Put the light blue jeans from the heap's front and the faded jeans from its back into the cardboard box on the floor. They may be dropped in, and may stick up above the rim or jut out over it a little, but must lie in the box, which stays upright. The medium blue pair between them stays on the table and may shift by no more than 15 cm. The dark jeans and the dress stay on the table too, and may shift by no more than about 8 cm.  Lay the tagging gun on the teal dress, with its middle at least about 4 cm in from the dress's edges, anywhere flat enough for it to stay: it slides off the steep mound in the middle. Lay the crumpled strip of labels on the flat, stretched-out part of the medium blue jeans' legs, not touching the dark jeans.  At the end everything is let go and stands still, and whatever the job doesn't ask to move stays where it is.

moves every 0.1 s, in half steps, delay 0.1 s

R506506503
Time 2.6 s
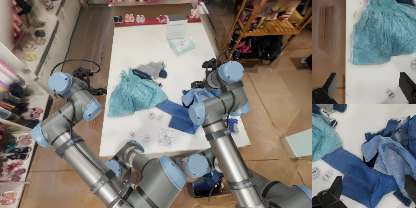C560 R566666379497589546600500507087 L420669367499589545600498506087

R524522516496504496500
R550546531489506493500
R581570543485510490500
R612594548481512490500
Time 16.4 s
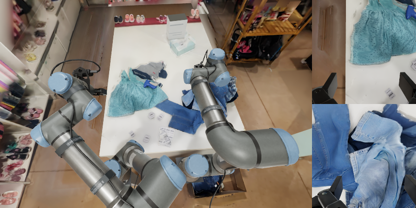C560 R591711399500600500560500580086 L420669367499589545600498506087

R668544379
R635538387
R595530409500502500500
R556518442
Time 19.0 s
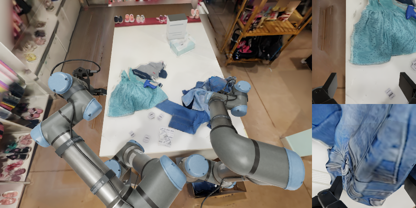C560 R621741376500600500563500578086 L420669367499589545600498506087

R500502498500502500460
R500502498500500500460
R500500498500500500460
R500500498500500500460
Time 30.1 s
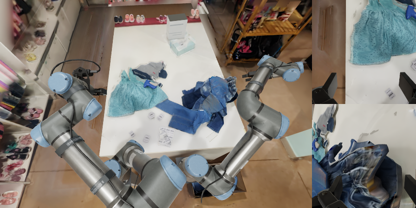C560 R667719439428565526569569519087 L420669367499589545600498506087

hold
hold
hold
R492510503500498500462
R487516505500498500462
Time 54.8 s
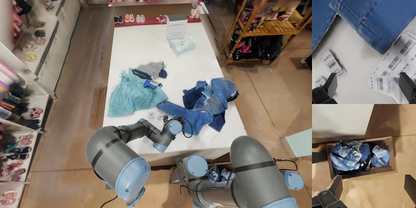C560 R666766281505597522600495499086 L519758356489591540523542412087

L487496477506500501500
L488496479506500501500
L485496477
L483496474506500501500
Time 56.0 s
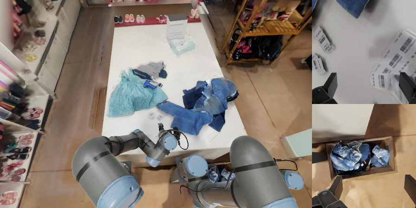C560 R666766281505597522600495499086 L510756342487586549522551417087

L483496474506500501500
L483496472506500501500
L487496477
L487474475510502503500
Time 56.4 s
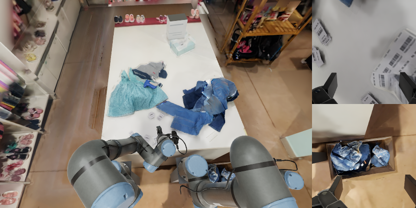C560 R666766281505597522600495499086 L507756337486584552521554419087

L485452469517506504500
L482436462523508506500
L482436462521508504500
L489460477512506503500
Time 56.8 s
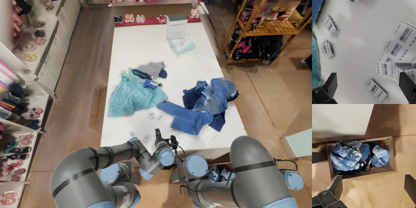C560 R666766281505597522600495499086 L504746331486577562516564425087

L495484490
hold
hold
hold
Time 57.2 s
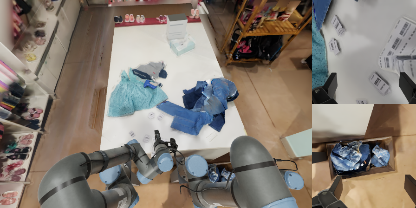C560 R666766281505597522600495499086 L504744330487576564515565426087

L502502496502498502500
L504510481504498504500
L508518463509498509500
L510524447515500512500
L513524434526504513500
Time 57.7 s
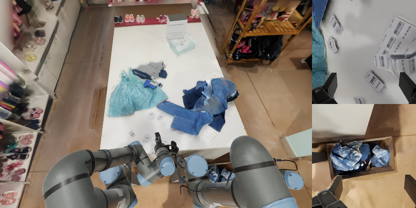C560 R666766281505597522600495499086 L505747324482572568513570429087

L518520428534508512500
L524512423539514508500
L530506422543520503500
L532500424542524497500
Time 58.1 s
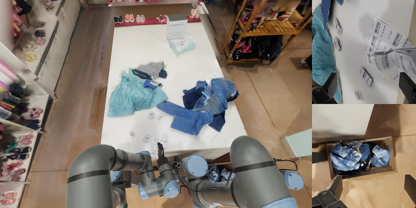C560 R666766281505597522600495499086 L508750310485553584503585447087

L531496430538526496500
L526494443529522493500
L518496462517516494500
L510498483508508497500
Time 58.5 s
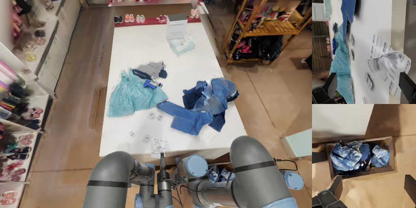C560 R666766281505597522600495499086 L513749300499535594500594465087

L504500496
hold
hold
hold
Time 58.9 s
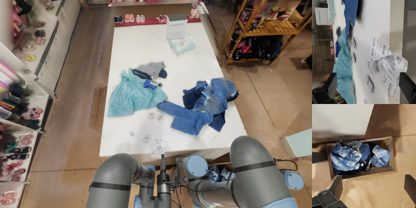C560 R666766281505597522600495499086 L514749299500534594500594466087

hold
L500510502
L500522504
L500532504
L500534504
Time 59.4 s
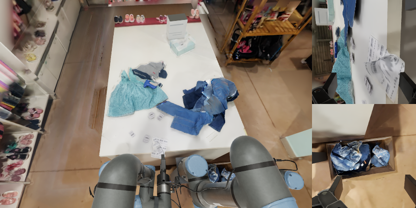C560 R666766281505597522600495499086 L514752299500534594500594466087

L498534504
L498532504
L498522504
L501520508
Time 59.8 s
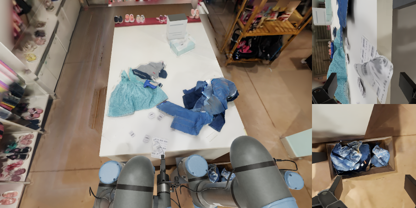C560 R666766281505597522600495499086 L514758300500534594500594466087

L500520516
L500526520
L498526520
L500528520
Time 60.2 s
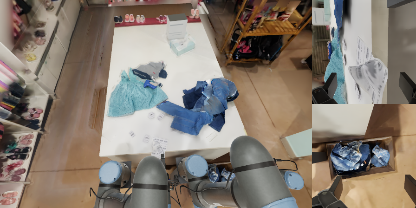C560 R666766281505597522600495499086 L514762303500534594500594466087

L500526520
L500516514500498500460
L501506506500498500460
L500500500500498500460
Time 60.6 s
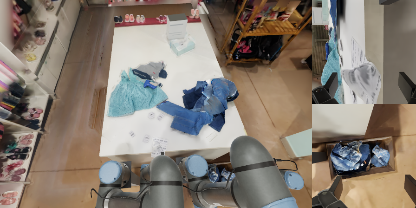C560 R666766281505597522600495499086 L513765305499534594500594466069

L502500500500500500460
L502498500500500498460
L502498500500500498460
L500500500500500500471
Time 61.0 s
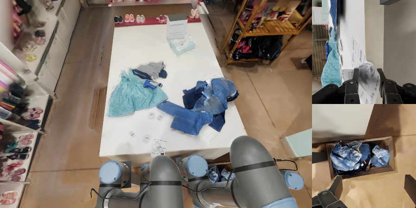C560 R666766281505597522600495499086 L514765305500534594500594466016

L500502500500500500483
L500502500500500500483
L500502500500500500483
hold
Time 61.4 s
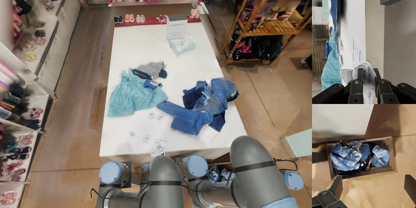C560 R666766281505597522600495499086 L514765306499534594500594466016

hold
hold
hold
L504460518
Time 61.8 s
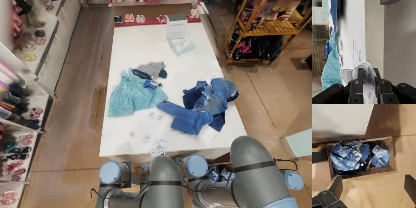C560 R666766281505597522600495499086 L514765306500534594500594466016

L508420535
L523400560500508500490
L534412571500514500488
L544426586500524500491
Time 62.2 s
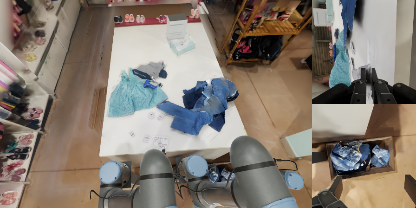C560 R666766281505597522600495499086 L517751314504534594499594466008

L550434589500528500492
L537456566500524502492
L525474542500514502492
L515484525500508500492
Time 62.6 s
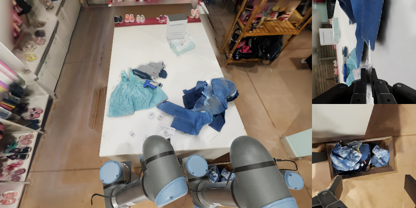C560 R666766281505597522600495499086 L525741327517535592493594466008

L515484527500506500492
L515482527502508500492
L515482525502508500492
L515484525500508500492
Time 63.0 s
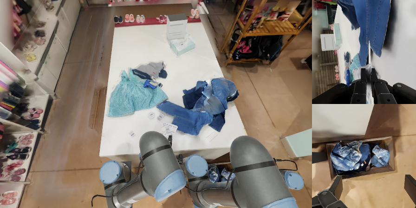C560 R666766281505597522600495499086 L528739331522534592492594467008

L510488519
L510486521500506500492
L513486523502508500492
L517484526502510498492
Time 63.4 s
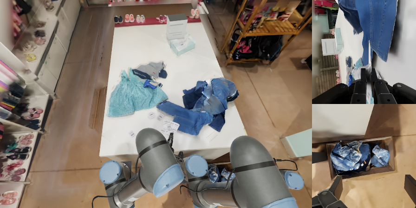C560 R666766281505597522600495499086 L530737335526534590490594467008

L517486524500510498492
L515484525500510500492
L515484527500510500492
L515484527500510500492
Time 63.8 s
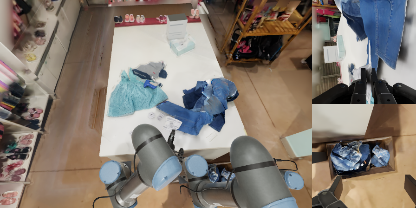C560 R665766281505597522600495499086 L533734340532534588488594468008

L512488519500508500492
L512488519502508500492
L512488521500510500492
L515484527500510500492
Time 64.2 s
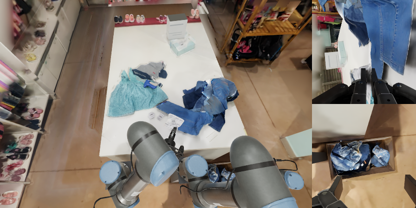C560 R666766281505597522600495499086 L536732344537534586487594468008

L515484527500510500492
L517486524502510500492
L517486526502510500492
L515486525500510500492
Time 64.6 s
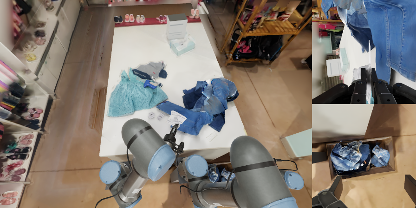C560 R666766281505597522600495499086 L539730348543534584485594470008

L512488521500508500492
L510490517500508500492
L510490517500506500492
L510490519500506500492
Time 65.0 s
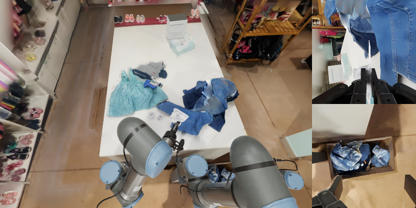C560 R665766281505597522600495499086 L541728352547535581483594470008

L510490517500506500492
L509492513
L507492511500504500492
L507494511502504500492
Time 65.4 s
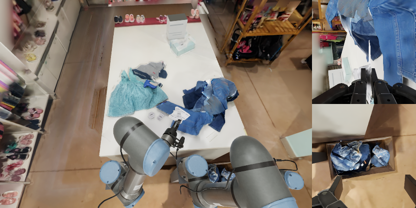C560 R665766281505597522600495499086 L543727354550535580482594470008

L505494511502506500492
L505494510
L503494510
L503494508500502500492
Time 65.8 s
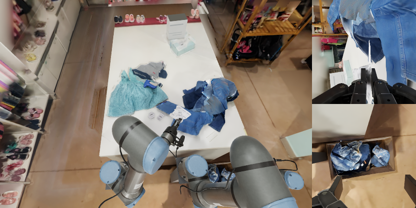C560 R665766281505597522600495499086 L544726356552534578481594471008

L503496508
L503496506500504500492
L503496506
L503496506
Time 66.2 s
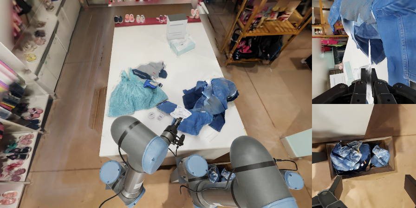C560 R665766281505597522600495499086 L545725357553534577481594472008

L503498506
L503498506500502500492
L502496504
L502496504
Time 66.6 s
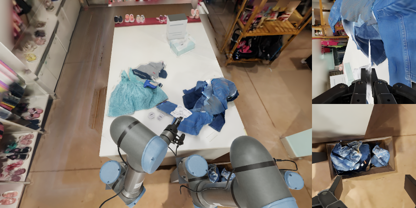C560 R665766281505597522600495499086 L546725358554534577481594472008

L500496504
L503498506500502500492
L503496506
L503496506
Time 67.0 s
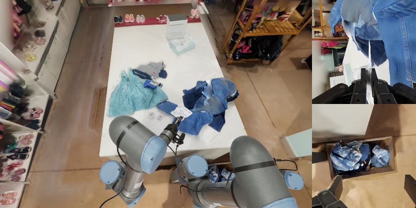C560 R665766281505597522600495499086 L546725359555535576480594472008

L500496504502502500492
L500498504
hold
hold
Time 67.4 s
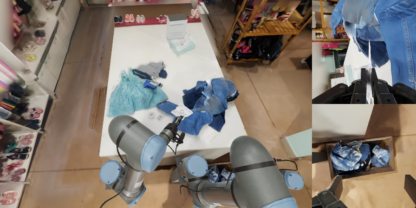C560 R665766281505597522600495499086 L546724359556534576480594473008

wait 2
L500512502
L500524502
L502532502
L502532502
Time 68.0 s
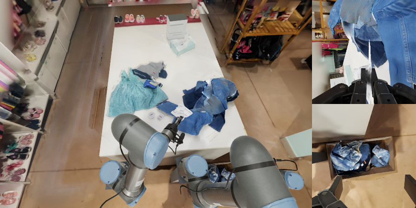C560 R665766281505597522600495499086 L547727359556534576480594472008

L502532502
L502532502
L502532502
L502532502
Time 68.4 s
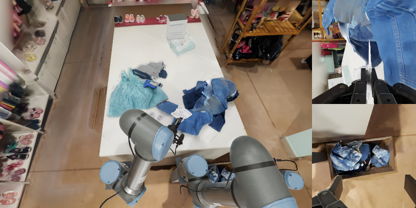C560 R665766281505597522600495499086 L547733360556534576480594472008

L502532502
L502532502
L502532502
L502532502
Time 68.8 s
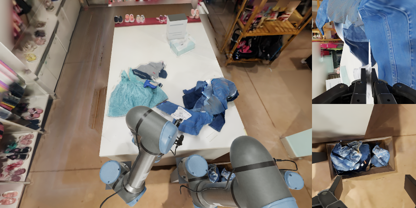C560 R665766281505597522600495499086 L547739360556534576480594473008

L502532502
L502532502
L502532502
L502530502500500502492
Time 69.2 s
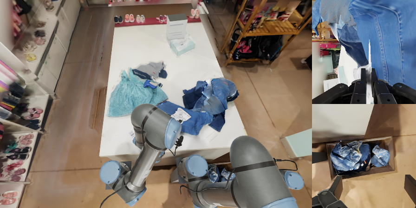C560 R665766281505597522600495499086 L547745361556534576480594473008

L502518500500500502525
L502506498500500502525
L500500498500500500525
L500500500500500500514
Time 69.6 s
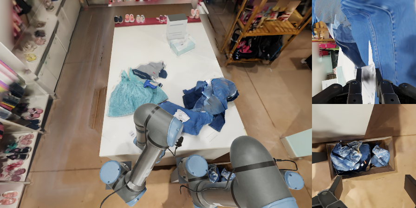C560 R665766281505597522600495499086 L548748361555535576479594472032

hold
hold
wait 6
L493496491
L486492481
